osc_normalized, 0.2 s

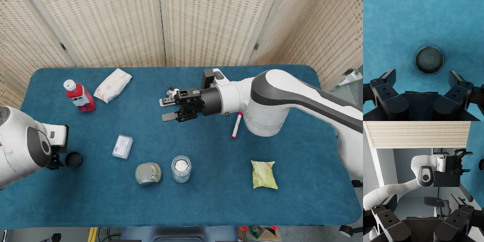R 447 40 341, -24 97 1, -1 1 -100, 85. L 395 435 81, 1 1 -100, -99 -11 -1, 85. Camera 187 -13 879, 39 1 -92, 2 -100 0

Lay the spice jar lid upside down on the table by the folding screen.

[0.000, 0.000, 0.000, 0.000, 0.000, 0.000, -1.00, -0.002, 0.003, 0.033, 0.000, 0.000, 0.000, -1.00]
